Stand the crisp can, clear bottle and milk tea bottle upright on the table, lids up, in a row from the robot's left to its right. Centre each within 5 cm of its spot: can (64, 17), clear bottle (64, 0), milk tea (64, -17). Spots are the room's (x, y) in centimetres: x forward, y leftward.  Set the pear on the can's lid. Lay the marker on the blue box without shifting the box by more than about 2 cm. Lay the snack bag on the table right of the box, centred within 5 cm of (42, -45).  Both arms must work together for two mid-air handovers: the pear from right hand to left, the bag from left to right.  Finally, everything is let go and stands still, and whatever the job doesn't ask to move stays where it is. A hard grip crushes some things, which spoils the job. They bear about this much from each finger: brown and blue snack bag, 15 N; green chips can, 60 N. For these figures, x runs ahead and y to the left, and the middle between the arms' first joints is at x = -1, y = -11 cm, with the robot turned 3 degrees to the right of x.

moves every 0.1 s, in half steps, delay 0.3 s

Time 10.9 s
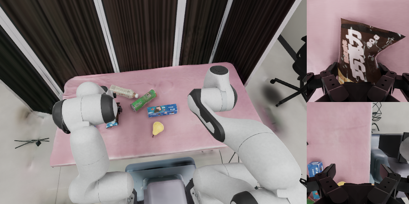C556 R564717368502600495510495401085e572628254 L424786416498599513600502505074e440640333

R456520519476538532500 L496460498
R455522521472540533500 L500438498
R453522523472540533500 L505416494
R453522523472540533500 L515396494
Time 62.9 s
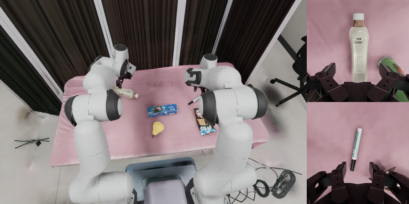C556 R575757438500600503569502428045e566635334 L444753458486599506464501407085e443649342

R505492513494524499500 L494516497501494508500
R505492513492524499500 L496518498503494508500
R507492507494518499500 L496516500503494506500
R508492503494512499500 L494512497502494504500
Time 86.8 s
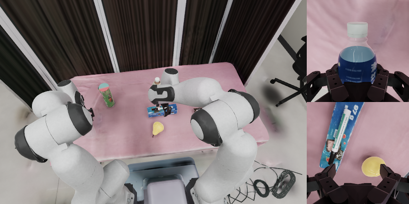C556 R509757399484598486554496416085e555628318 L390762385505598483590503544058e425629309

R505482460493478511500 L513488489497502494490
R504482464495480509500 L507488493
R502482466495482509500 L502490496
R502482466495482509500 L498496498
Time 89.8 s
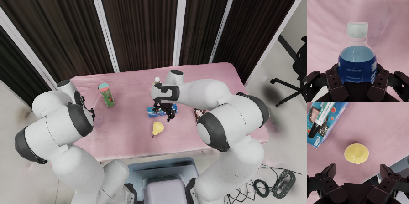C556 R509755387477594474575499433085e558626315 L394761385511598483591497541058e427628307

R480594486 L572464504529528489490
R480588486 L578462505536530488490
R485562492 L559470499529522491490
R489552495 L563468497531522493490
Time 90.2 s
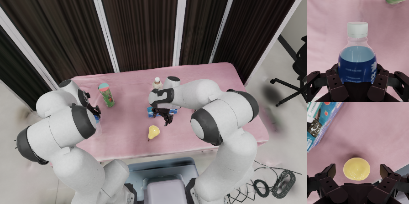C556 R506768385478593472575499434085e554630321 L405758391518598494595484528058e430626306

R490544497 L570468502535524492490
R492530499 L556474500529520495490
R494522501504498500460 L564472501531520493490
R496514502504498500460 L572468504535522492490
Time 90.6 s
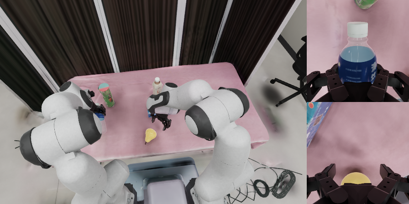C556 R504776383478593472575498434085e551632325 L413755394525597506595474516058e435624302

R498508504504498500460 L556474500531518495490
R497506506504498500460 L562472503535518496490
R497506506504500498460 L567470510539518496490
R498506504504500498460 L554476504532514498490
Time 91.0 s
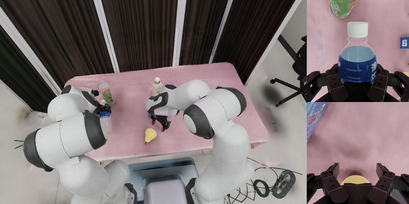C556 R503779382478593472576498435062e550634327 L424751398534592519594465501058e440623299

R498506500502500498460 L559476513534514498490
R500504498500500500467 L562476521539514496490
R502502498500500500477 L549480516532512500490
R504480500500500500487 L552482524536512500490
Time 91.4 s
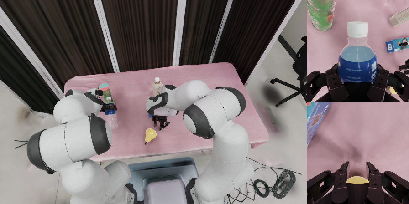C556 R503779383478594474576500435023e550634327 L433748401540586531592461489058e443622297

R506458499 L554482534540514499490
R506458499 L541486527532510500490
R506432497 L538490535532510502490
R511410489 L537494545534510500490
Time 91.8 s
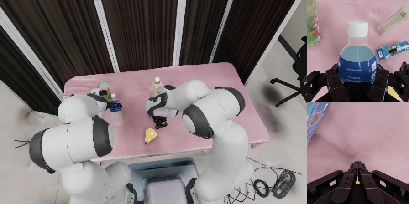C556 R503779383478594474576500435001e550634327 L441745406545578543589460478058e445622296

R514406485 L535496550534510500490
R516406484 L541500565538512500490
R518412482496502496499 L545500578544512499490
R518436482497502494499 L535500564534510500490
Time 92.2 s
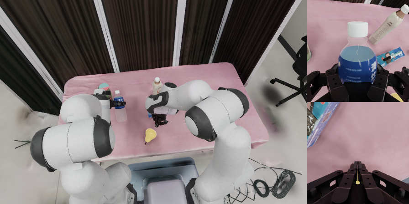C556 R502773384476594475576502435001e552631324 L447742411549569553587463468058e445623297

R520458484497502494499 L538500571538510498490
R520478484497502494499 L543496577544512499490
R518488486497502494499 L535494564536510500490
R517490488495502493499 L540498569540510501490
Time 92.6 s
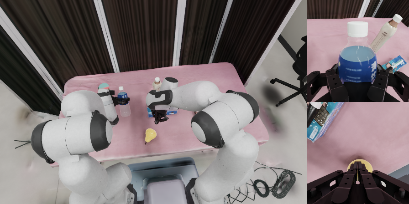C556 R502762384475594475576503435001e555628317 L453742421552558564586470458058e441624304

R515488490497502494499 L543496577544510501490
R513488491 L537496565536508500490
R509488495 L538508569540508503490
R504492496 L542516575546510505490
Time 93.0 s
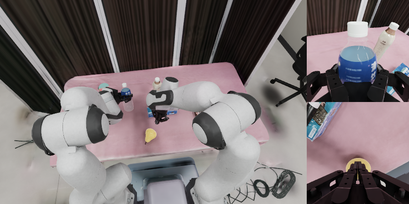C556 R503761383477594474576501435001e556627315 L458741430555544571583479449058e437627311

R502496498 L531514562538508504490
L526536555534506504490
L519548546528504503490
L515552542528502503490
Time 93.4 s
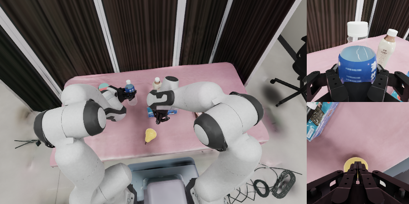C556 R504760382478594474576500435001e556626314 L464741437557533575582488443058e434631318

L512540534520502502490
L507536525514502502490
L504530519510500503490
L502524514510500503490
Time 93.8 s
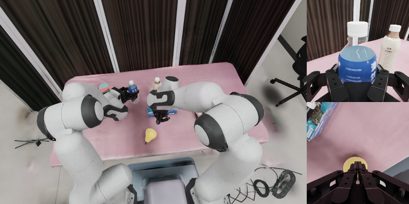C556 R504760382478594474576500435001e556626314 L466748442559524577580496440058e429637326

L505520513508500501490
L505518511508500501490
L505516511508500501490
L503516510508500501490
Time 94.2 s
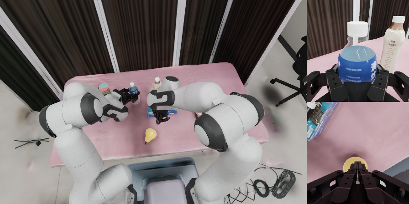C556 R504760382478594474576500435001e556626314 L467753444559523577580498440058e427641331

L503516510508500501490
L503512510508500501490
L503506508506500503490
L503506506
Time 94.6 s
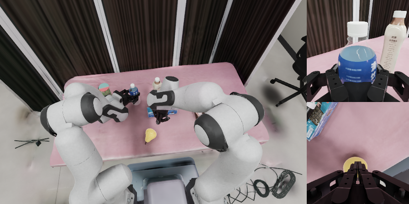C556 R504760382478594474576500435001e556626314 L467757444559523577580498440058e426643333

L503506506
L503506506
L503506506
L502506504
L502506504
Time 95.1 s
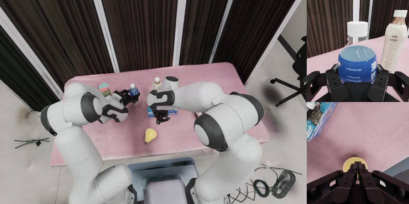C556 R504760382478594474576499435001e556626314 L467757444559522578580498440058e426644334

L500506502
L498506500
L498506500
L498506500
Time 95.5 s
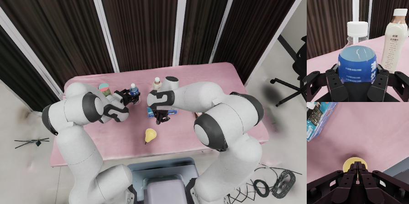C556 R504760382478594474576499435001e556626314 L467757445559521578580500440058e426644334

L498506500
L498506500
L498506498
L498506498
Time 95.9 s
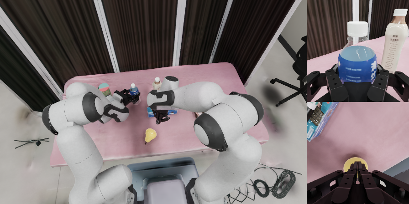C556 R504760382478594474576499435001e556626314 L468757445559521578580500440058e426645335

L498506498
R496500498500500500540 L498506498
R494500495500498500540 L498506498
R489498491500498500540 L498506498
R485498488500498500540 L498506498
R481498486500498500540 L498506498
R478496483500498500540 L498506498
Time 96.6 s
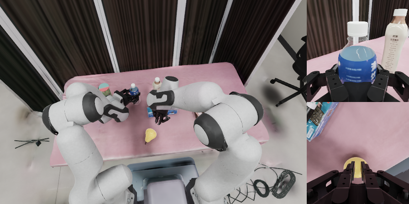C556 R503760382478594474576500435023e556626314 L468757445559521578580500440058e426645335

R474496481500498500540 L498506498
R470494476500498500535 L498506498
R465492474500500500526 L498506498
R463492472500500500516 L498506498
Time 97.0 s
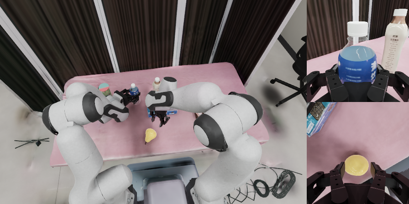C556 R501760380478594473577500437059e556626314 L468757445559521578580500440058e426645335

R467512472500502500507 L498506498
R471534473 L498506498
R473562469 L498506498
R478584463498506500500 L498506498
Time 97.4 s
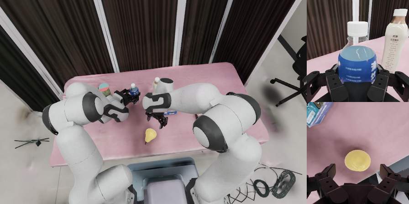C556 R497760378479594473579500439085e555627314 L468757445559520578580500440058e426645335

R484572468498506498500 L496506498
R487564470 L496506498
R487556476 L496506498
R486548478 L496506498
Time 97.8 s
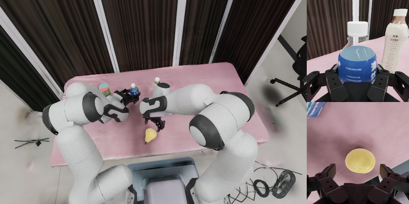C556 R493769374479594473579500439085e551629318 L468757445559520578580500440058e426645335

R487546476 L496506498
R492532481 L496506498
R496518485 L496506498
R497506490500502502460 L496506498
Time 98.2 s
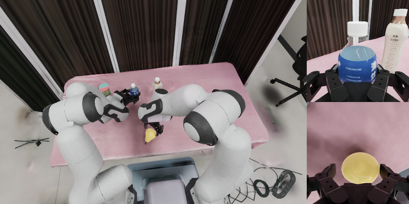C556 R491777372480594473578499438085e548632322 L468757445559520578580500440058e426645335

R499498492500502502460 L496506498
R497496492500502502460 L496506498
R499496492500500502460 L496506498
R501498492500500502460 L496506498
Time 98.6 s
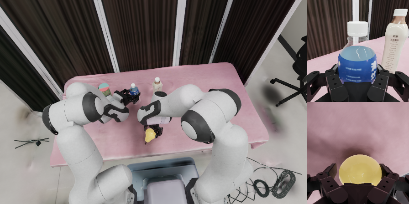C556 R491779371480594473578499438076e547633324 L468757445559520578580500440058e426645335

R503498492500500500460 L496506498
R505480494500500500460 L496506498
R507460493 L496506498
R509422493 L496506498
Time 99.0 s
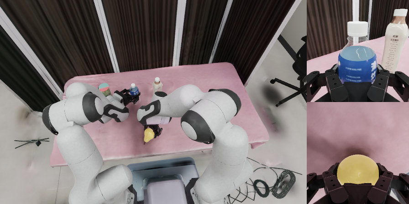C556 R490779371479594473578500437068e547633323 L468757445559520578580500440058e426645335

R509390493 L496506498
R513384491 L496506498
R517392490 L496506498
R519428488499502494490 L496506498
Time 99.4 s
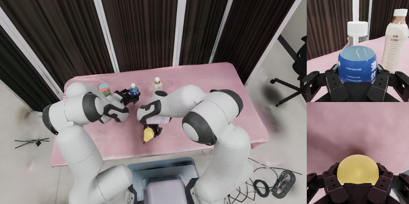C556 R489773371477594473579501438068e549631320 L468757445559520578580500440058e426645335

R521460488499502492490 L496506498
R521484490497502492490 L496506498
R519496492497504492490 L496506498
R517496494495504493490 L496506498
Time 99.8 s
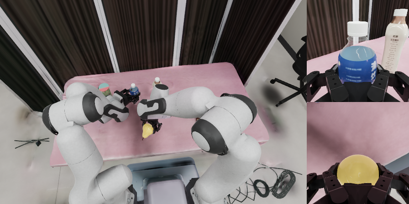C556 R489761371476594474579503438068e553626312 L468757445559520578580500440058e426645335

R515496496497504494490 L496506498
R512494497497502494490 L496506498
R508492499 L496506498
R504492500 L496506496
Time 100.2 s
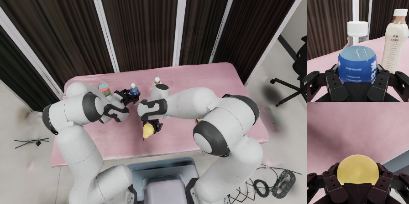C556 R490761370477594474578502438068e554626311 L468757446559520578580500440058e426645335

R500494502 L496506496
R498496502 L496506496
L496506496
L496506496
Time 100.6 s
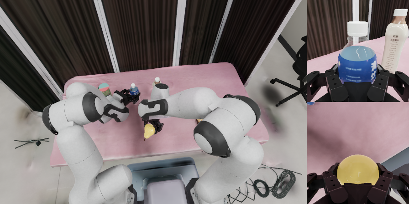C556 R492760370479594473578499437068e554626310 L468757446559520578580500440058e426645335

L496506496
L496506496
L496506496
L496506496
L496506496
L496506496
L496506496
R495490506500502502490 L496506496498498500527
R491480511500506502490 L496506496498498500527
R484458518500512500490 L496506496498500500527
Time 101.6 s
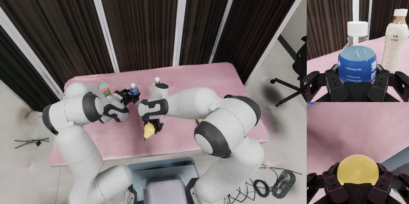C556 R492760370479594473578499437068e555625310 L468757446559520578580500440058e426645335

R479438524500516500490 L498500496500500500520
R472424533500520500490 L502486500502500500510
R467418539502522500490 L506478503
R463422546502522500490 L490472485
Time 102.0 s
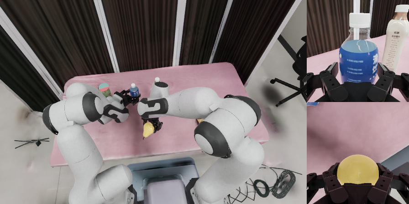C556 R490757371478594473576499435068e555625310 L467760445558521578580499440079e426646336

R458430552500524500490 L476468463
R456446551500522500490 L459464437500504502500
R458460552498520500490 L443460417498508504500
R458472548498516500490 L438456404496512504500
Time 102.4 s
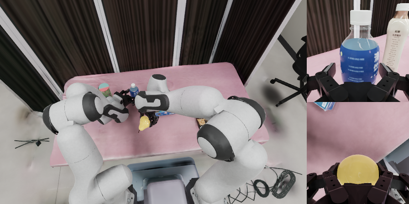C556 R484744378475594477568500427068e556624307 L466759445558521579580500441084e425645335

R456482549498516500490 L435450402492516503485
R454488551498516500490 L437444402489520505485
R452490551498516500490 L440442405487522507489
R450492553496514500490 L442436409487522507500
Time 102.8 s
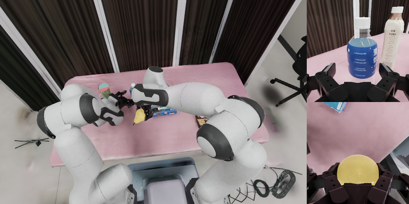C556 R479738384473594480561501421068e556625308 L459757438559524577579503439083e425641330

R448492552496514500490 L442434411485522506500
R446492552498514500490 L444436413485522506500
R448492550498514500490 L446434413485522506500
R450492547498514500490 L450432414485522506500
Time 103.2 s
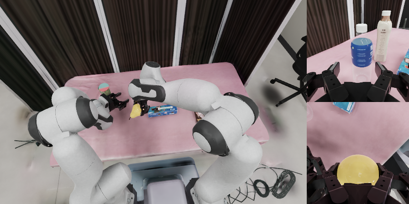C556 R474735391472594482555500416068e553626312 L448751429565530570572505431069e426634321

R453492543498514500490 L454434412483520508500
R460496536498510500490 L469432406483520508500
R466498530498508500490 L481432399483520508500
R471502525498506500490 L492432394483520508500
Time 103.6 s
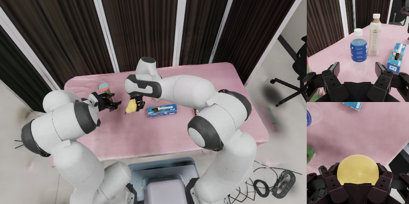C556 R468732397470594484549500413068e550629317 L439742420570536561564505424069e428629312

R480504518 L506440394483520508500
R484506512 L518448399483518508500
R489506507 L525460408485514508500
R491506505 L525468418485512506500
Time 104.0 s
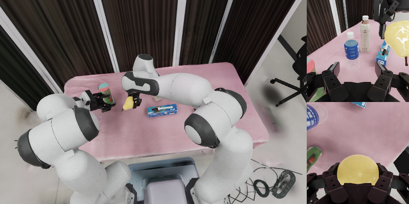C556 R464731401470594485545500411068e549630319 L435732409574544551555505416069e434624301

R492506503 L521476426487510505500
R492506503 L515484439488506503500
R492506503 L512490445488504503500
R496504504 L510492449488504503500
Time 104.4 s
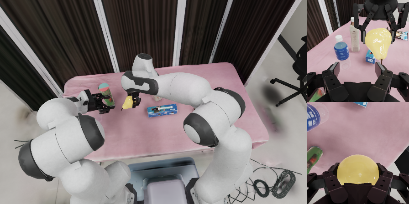C556 R463731402470594484545500410068e548631320 L438726401576548544548504413069e439622294

R498502504 L510492451488504503500
L511490453490504503500
L511490453490504503500
L512490451490504503500
